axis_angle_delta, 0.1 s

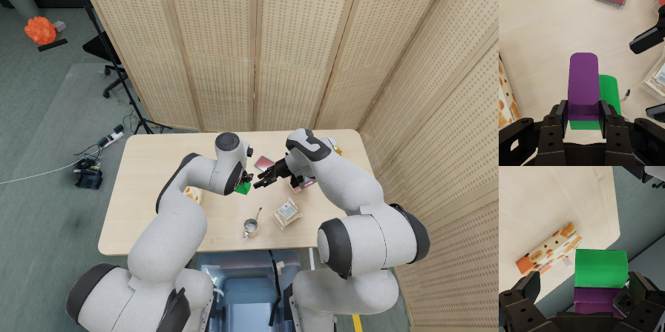R 419 -14 256, -18 81 -57, -80 21 56, 85. L 404 66 296, 17 -5 -98, -29 -96 0, 30. Camera -91 18 1186, 53 0 -85, 2 -100 1

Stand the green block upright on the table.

right position: -0.8 0.0 1.5; rotation: 0.64 0.12 -0.76 4.0; gripper: 8.5
left position: 0.2 -0.1 -0.2; rotation: 0.24 0.97 0.10 0.4; gripper: 0.0
